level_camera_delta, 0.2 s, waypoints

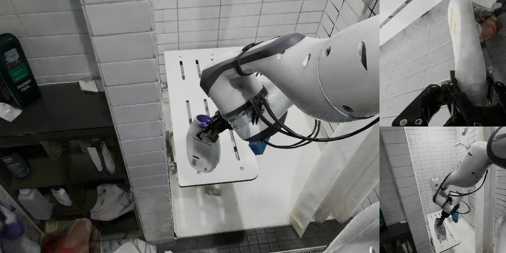R 41 719 575, -50 82 27, -47 0 -88, 39. Camera 877, 0 77 63, 100 0 0

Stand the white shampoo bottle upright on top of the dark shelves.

R471459470500503500462
